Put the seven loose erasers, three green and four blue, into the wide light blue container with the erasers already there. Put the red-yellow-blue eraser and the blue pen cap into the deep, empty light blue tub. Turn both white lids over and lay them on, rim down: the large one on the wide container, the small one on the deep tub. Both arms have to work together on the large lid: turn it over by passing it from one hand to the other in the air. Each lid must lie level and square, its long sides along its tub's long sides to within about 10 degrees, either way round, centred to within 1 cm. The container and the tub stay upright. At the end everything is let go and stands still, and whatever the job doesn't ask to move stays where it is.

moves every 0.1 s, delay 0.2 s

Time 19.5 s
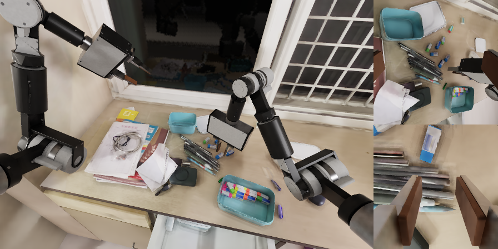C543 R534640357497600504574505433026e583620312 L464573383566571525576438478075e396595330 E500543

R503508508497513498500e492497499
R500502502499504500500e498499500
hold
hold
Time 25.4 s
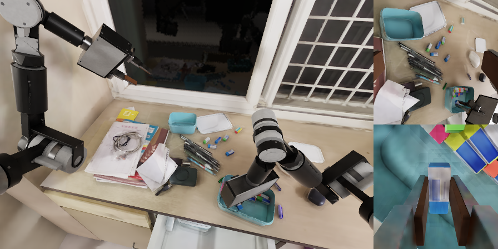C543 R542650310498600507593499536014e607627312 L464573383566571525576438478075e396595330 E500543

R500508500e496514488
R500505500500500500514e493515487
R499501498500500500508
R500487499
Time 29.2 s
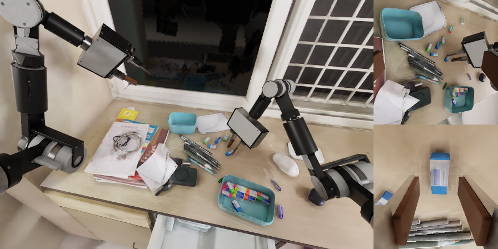C543 R546651366473596494549508413029e606624313 L464573383566571525576438478075e396595330 E500543

R500506500500500500471
R501502499500500500471
R501500500500500500487
R500500500500500500487
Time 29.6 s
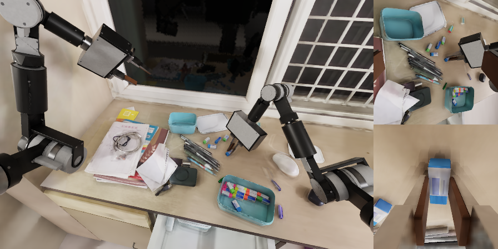C543 R546653366473596494549508413014e606626312 L464573383566571525576438478075e396595330 E500543

R500500500500500500487
R500478500
R500455500
R499470501
R499493501e493499500
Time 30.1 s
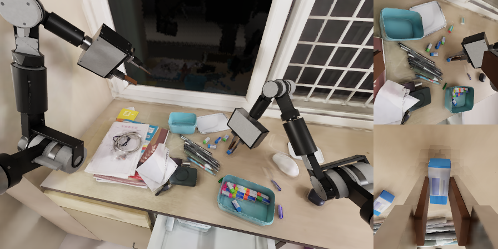C543 R547647365473596493549507413014e605624313 L464573383566571525576438478075e396595330 E500543

Re494502498
hold
hold
hold
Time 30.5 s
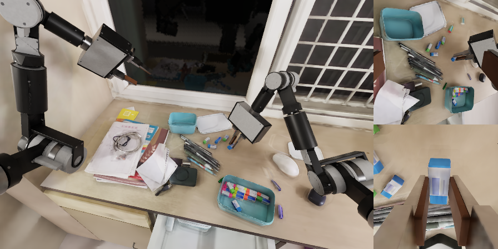C543 R546642366473596494549508413014e603621315 L464573383566571525576438478075e396595330 E500543

hold
hold
R496496496502496500490e500499501
R484486484507485500490e498497503
R471477467512471498490e496494505
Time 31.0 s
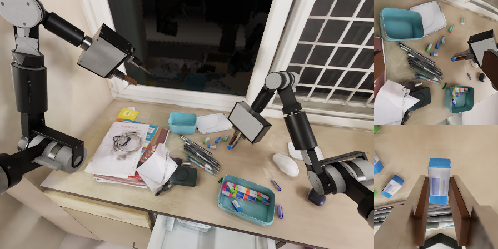C543 R546642365473596494550509414014e603621316 L464573383566571525576438478075e396595330 E500543

R466476449515460496490e495490507
R469482434516452494490e496489508
R479493424515448491490e496488508
R493503423512449488490e496488508
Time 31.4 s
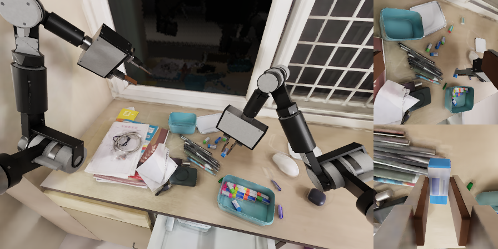C543 R534633347478598499585519452014e602618318 L464573383566571525576438478075e396595330 E500543

R506510430510453487490e496488507
R513511449507464489490e498491506
R511508469503478492490e498494504
R504503490501493497490e499498501
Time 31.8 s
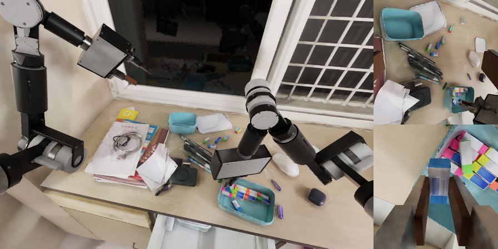C543 R533635317494600505597505525014e600613321 L464573383566571525576438478075e396595330 E500543

hold
hold
hold
hold
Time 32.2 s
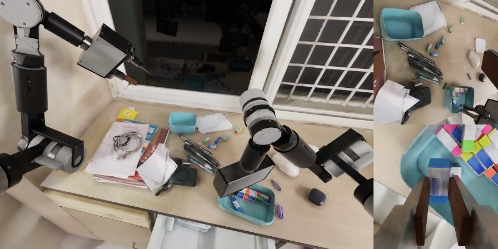C543 R535636311498600507593500537014e600613321 L464573383566571525576438478075e396595330 E500543

R500506500
R500512501
R500515501e496522486
R500515500e493526483
R498510498
R499509500
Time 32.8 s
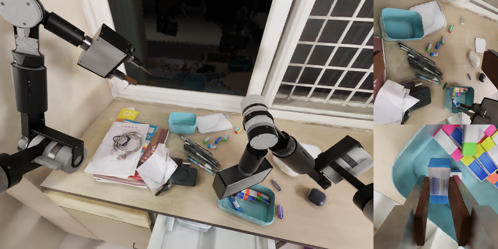C543 R535641312498600507593499537014e600618318 L464573383566571525576438478075e396595330 E500543

R499512500e496518487
R500514500e495522483
R499515499
R500510500
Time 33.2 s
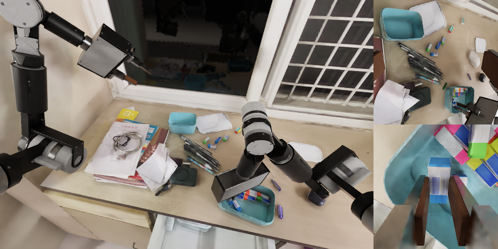C543 R535646312498600507593499537014e599624314 L464573383566571525576438478075e396595330 E500543

R500507500500500500504
R500507500e496513489
R500504499500500500514e493513488
R499501498499500500509
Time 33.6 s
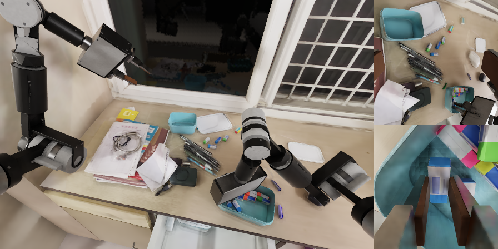C543 R535650312498600507593500536014e599627311 L464573383566571525576438478075e396595330 E500543

R500488500
R500476500
R499485500501500500506e491493504 Le500500500
R499482501501500500506e489493504
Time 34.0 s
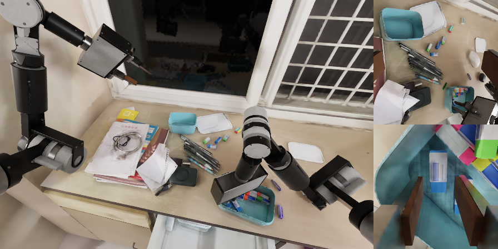C543 R535647312498600506593499537024e596629309 L464573383566571525576438478075e396595330 E500543

R500485500e494490507 Le500500500
R499495500e504491508 Le500500500
R500485501
R500485501
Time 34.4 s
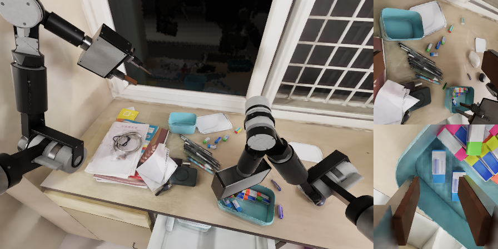C543 R534641312498600507593499536029e593625312 L464573383566571525576438478075e396595330 E500543

R499496500
hold
hold
R497499506500502501500e500500500
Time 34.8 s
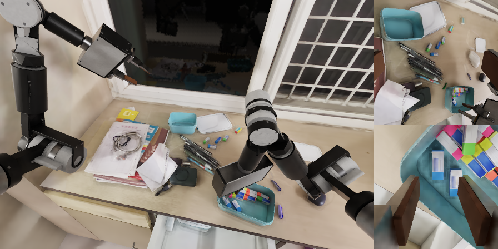C543 R534637312498600507593499536029e592622314 L464573383566571525576438478075e396595330 E500543

R490496523500509504500e499498501
R483494546500518507500e498495503
R483493565501524508500e497493504
R491494580501528507500e495491505
R502498591501531505500e494490505
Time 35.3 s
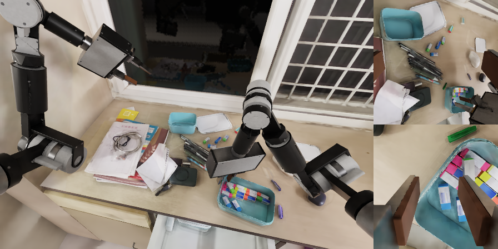C543 R529635327492599509598506517029e591620315 L464573383566571525576438478075e396595330 E500543

R514505590501530503500e495489505
R526512584501528500500e496490505
R534517572500525498500e496490505
R534518554500519497500e497492504
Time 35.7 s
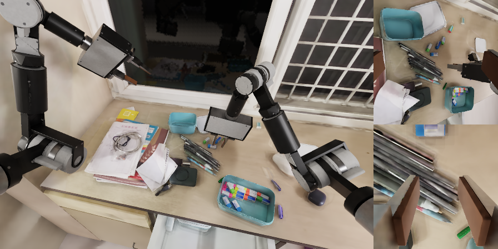C544 R534639367491598516595513472029e591619319 L466575385566571525576438478075e398597331 E500543

R529517538499513496500e498494503
R517511519499507497500e498496502
R506504506e500499500
hold
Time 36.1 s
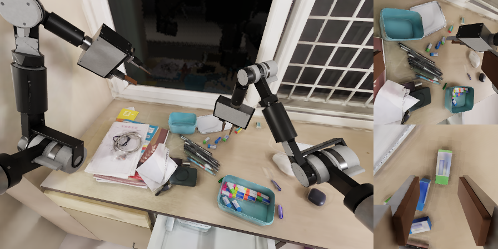C544 R547646388500599516585508448029e590616320 L466575385566571525576438478075e398597331 E500543

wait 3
R500506500500502500500
R500512500500504500500
R501514500500504500500
R501514500500504500500
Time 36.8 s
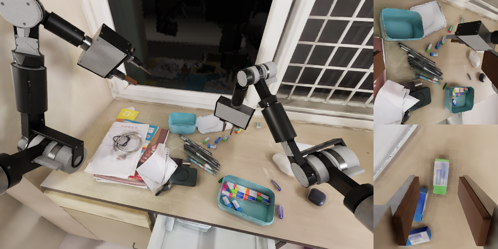C544 R548648389501599517583508445029e590616320 L466575385566571525576438478075e398597331 E500543

R500514499500504500500
R500512499500503500500e492509492
R500511499e492507493
R498510499
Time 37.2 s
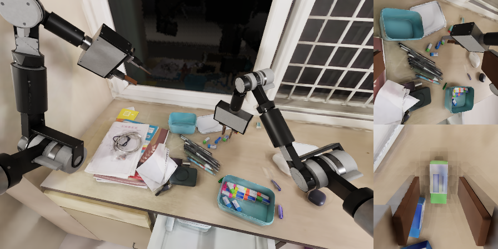C544 R548654389502599517580508440029e590619318 L466575385566571525576438478075e398597331 E500543

R500505500499500500471
R500502500500500500471
R500500500500500500487
R500500499500500500487
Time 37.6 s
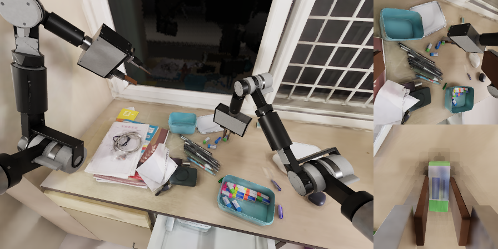C544 R548657389502599516579508440014e588621316 L466575385566571525576438478075e398597331 E500543

R500500500500500500487
R500478500
R500455500
R499470501
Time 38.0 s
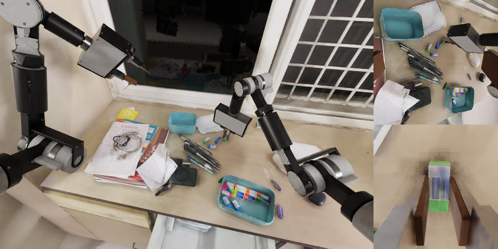C544 R548655389502599516579508440014e588620317 L466575385566571525576438478075e398597331 E500543

R499492501
hold
hold
hold
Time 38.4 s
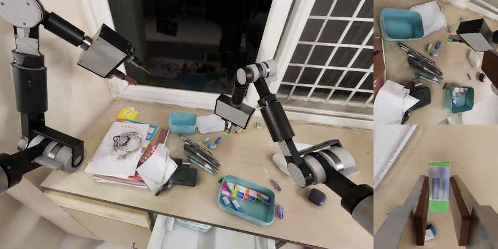C544 R548645389502599516579508440014e587615320 L466575385566571525576438478075e398597331 E500543

R499499499500498501490e502501500
R496493496501494502490e506502501
R492487491503488502490e510502502
R488482485504482502490e515502503
R486481478504477502490e518502503
R486481469504472501490e522502503
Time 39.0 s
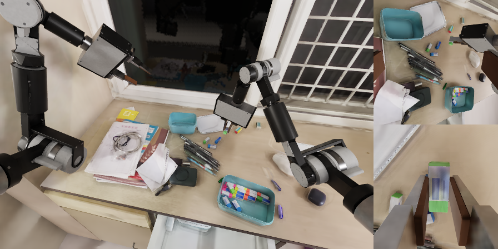C544 R545641386497598519587512452014e591616320 L466575385566571525576438478075e398597331 E500543

R488484458504468499490e524502503
R492490449504464498490e526503503
R497497442502462496490e527502502
R504504437501462493490e526501502
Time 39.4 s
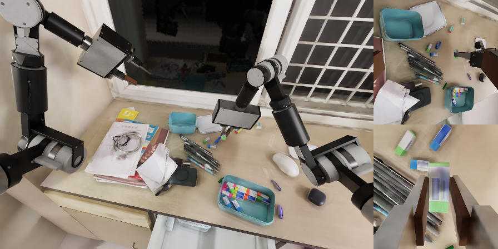C544 R539634370487597520599514497014e600617321 L466575385566571525576438478075e398597331 E500543

R511508436500463492490e525500501
R517512440498466492490e523500500
R521513445497469491490e521500500
R522512454497475492490e517500500
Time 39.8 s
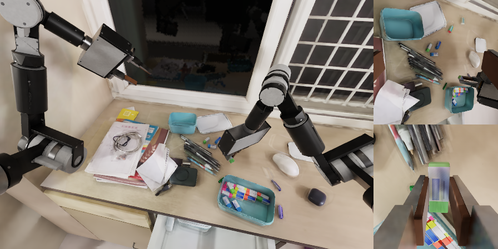C544 R541635343487598512586505552014e611617322 L466575385566571525576438478075e398597331 E500543

R518510467498482494490e513500499
R511506481499489496490e508500500
R504502494500496499490e503500500
hold
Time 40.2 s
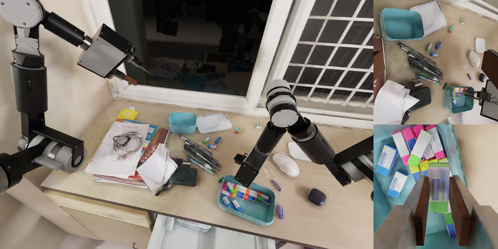C544 R549640325494600505564500577014e617617322 L466575385566571525576438478075e398597331 E500543

hold
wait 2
R500506500
R500512500
R500514499e494521487
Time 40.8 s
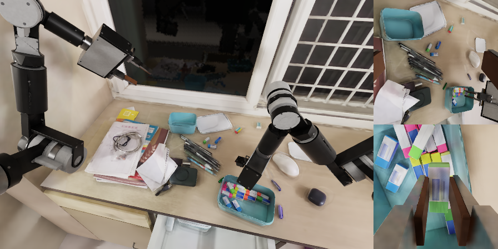C544 R550641324494600505562499578014e618618321 L466575385566571525576438478075e398597331 E500543

R500514499e490525484
R499514498
R500513499
R500508500e494513490
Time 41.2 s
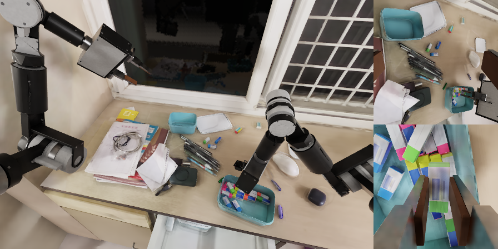C544 R550646324494600505562499578014e617625317 L466575385566571525576438478075e398597331 E500543

R500506500500500500504e491514489
R499508499
R500504499499500500514
R500500500500500500509
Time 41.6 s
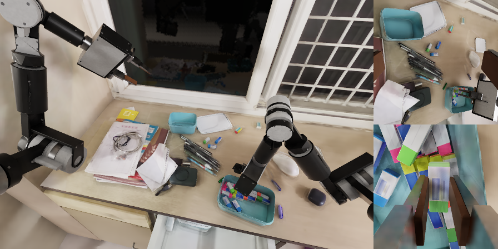C544 R550650324494600505562499578014e615629313 L466575385566571525576438478075e398597331 E500543

R500488500e486502499
R500476500e479497502
R498477500500500500506
R499482500500500500506
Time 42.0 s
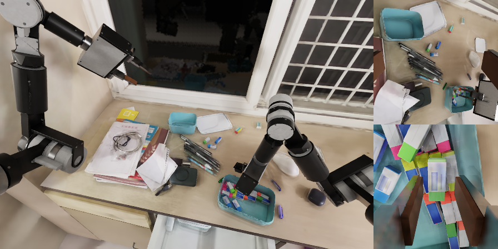C544 R550647324495600505562499578024e613630313 L466575385566571525576438478075e398597331 E500543

R499491500
R499498501
hold
hold
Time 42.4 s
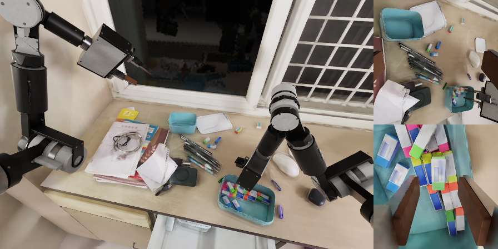C544 R550641324495600505562499579029e609627315 L466575385566571525576438478075e398597331 E500543

hold
R498499504500503501500e498499500
R491496516500511502500e493497502
R483493531500521504500e487494504
R478491544500529506500e482491505
R477491555500536506500e477489506
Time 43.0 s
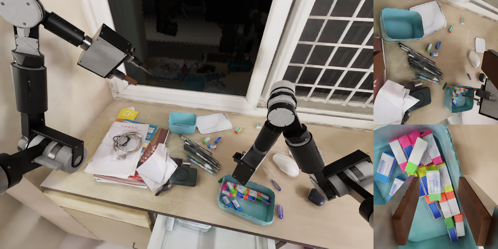C544 R547640330493600506572501570029e606626316 L466575385566571525576438478075e398597331 E500543

R479492561499540505500e473486506
R483496563498543504500e471484506
R489501560498543502500e471484505
R495507556498541499500e470483504
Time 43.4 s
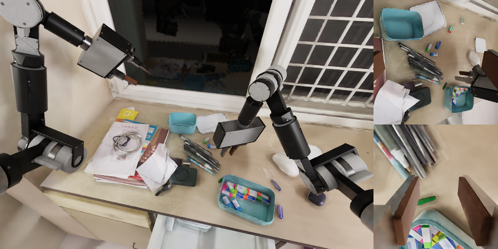C544 R538637354490599511598508519029e597621318 L466575385566571525576438478075e398597331 E500543

R499512548498538497500e471483502
R502515539498534496500e474484501
R504515528499528495500e478487500
R505514519500523495500e482489499
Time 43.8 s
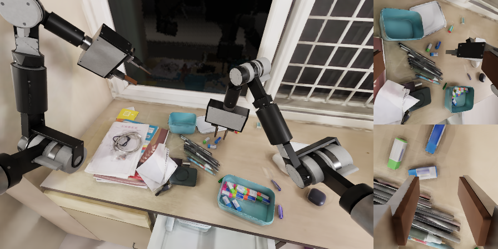C544 R537641377499599512591506458029e585615319 L466575385566571525576438478075e398597331 E500543

R504512512499516496500e487492499
R502507506499509497500e492494500
R500502501e497499500
hold
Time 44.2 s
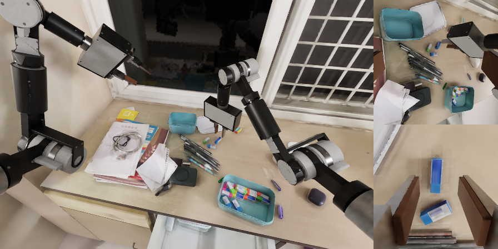C544 R538646385510599510574500433029e577610319 L466575385566571525576438478075e398597331 E500543

hold
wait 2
R500506500
R500512500
R500514500500501500500
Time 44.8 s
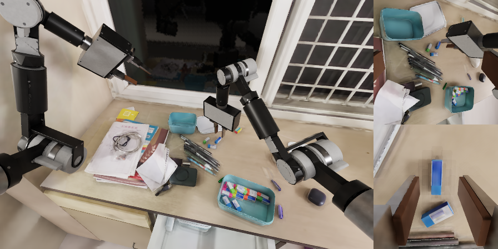C544 R538647385510599510573499431029e577610319 L466575385566571525576438478075e398597331 E500543

R500514500500502500500
R500514499
R500512499500502500500
R500511500
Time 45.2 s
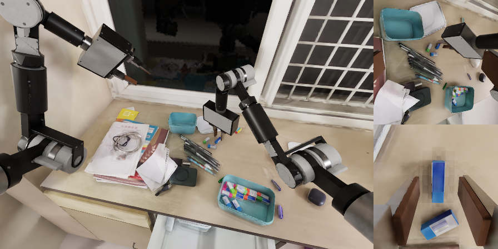C544 R538653385510599510572499430029e577612318 L466575385566571525576438478075e398597331 E500543

R500510500
R501505500500500500471
R501501500500500500471
R500500500500500500491
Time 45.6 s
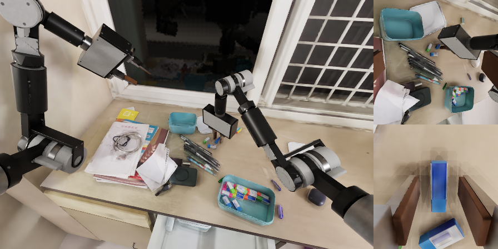C544 R538657385510599510571500429020e577614317 L466575385566571525576438478075e398597331 E500543

R500501500500500500491
R500500500500500500491
R500477500
R500455500
R499471501
R499493501
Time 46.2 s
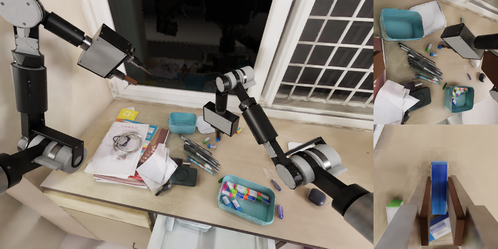C544 R538650385511599509571499429010e577612318 L466575385566571525576438478075e398597331 E500543

hold
hold
R499498500500499501491e501500500
R495494498501496502491e504501501
R490489494502492503491e507503501
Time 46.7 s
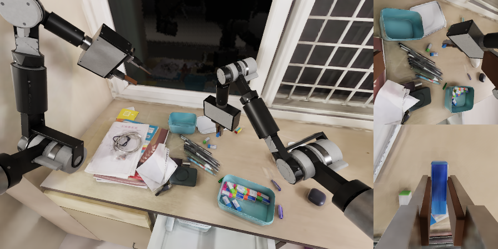C544 R538646385510599510571500429010e577609319 L466575385566571525576438478075e398597331 E500543

R487484490503488504491e510505502
R484481484504484505491e513506502
R482481477504480505491e516507502
R482483469504477504491e517507503
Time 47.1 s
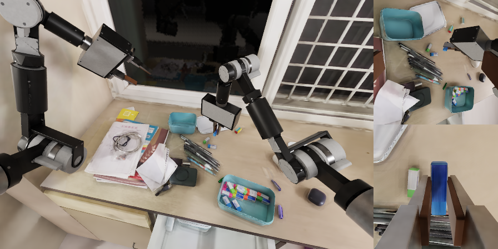C544 R533640381503599514581506441010e580610320 L466575385566571525576438478075e398597331 E500543

R483485459504474503491e519507503
R487490451503471501491e520507502
R493497442502469499491e521507502
R499503438501468497491e521507501
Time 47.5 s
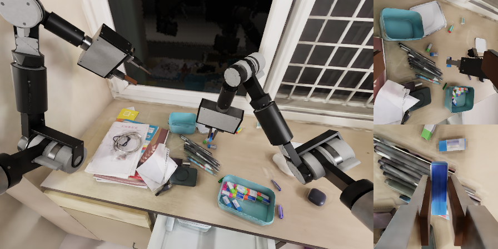C544 R525633366491598518596514476010e587613321 L466575385566571525576438478075e398597331 E500543

R506509436500468495491e520506501
R513512437499470494491e519505501
R519514443499473493491e517505500
R522515449498475493491e515504500
